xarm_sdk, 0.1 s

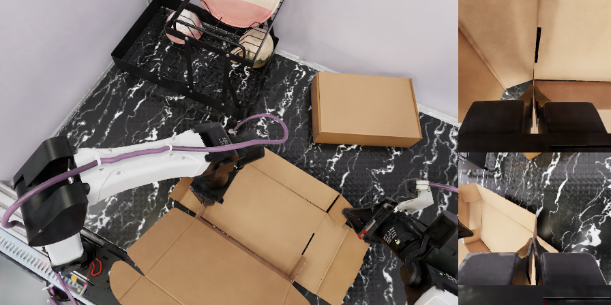R 367 -212 75, 53 63 -56, 31 -77 -57, 1. L 245 95 50, -7 2 -100, -6 -100 -2, 1. Camera 146 -20 750, 31 17 -94, 45 -89 -1
right.set_servo_cartesian([367.0, -211.6, 74.7, -135.0, -37.0, -9.3])
right.set_gripper_position(13)
left.set_servo_cartesian([245.3, 95.1, 50.0, -178.9, 3.9, -3.4])
left.set_gripper_position(11)

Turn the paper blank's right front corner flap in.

right.set_servo_cartesian([366.2, -205.5, 73.7, -147.5, -42.6, -10.2])
right.set_gripper_position(0)
left.set_servo_cartesian([251.9, 94.1, 48.9, -180.1, 5.8, -2.9])
left.set_gripper_position(0)
